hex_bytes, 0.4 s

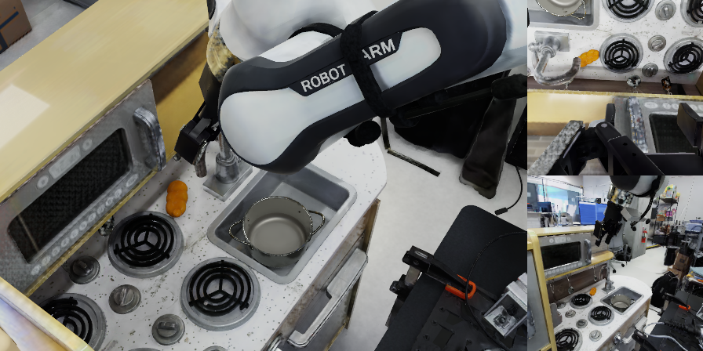R -75 620 537, -33 93 18, -51 -2 -86, 58. Camera 997, 0 79 61, 100 0 0

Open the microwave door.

69280698B8177E77F7586
